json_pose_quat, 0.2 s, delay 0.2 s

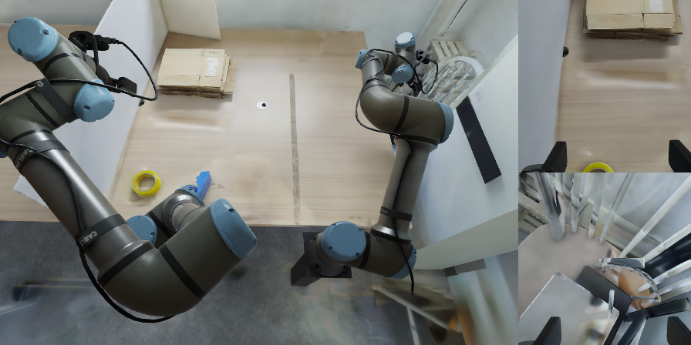R 784 -774 48, 1 -51 -86, -87 -43 25, 88. L 368 367 415, 46 1 -89, 0 -100 -1, 87. Camera -200 -49 1006, 47 0 -88, 2 -100 1
{"right": {"position": [0.784, -0.774, 0.048], "rotation": [0.228, 0.834, -0.484, 0.137], "gripper": 0.088}, "left": {"position": [0.368, 0.367, 0.415], "rotation": [0.005, -0.971, 0.002, -0.239], "gripper": 0.087}}

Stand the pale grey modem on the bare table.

{"right": {"position": [0.778, -0.807, 0.001], "rotation": [0.240, 0.816, -0.509, 0.133]}}
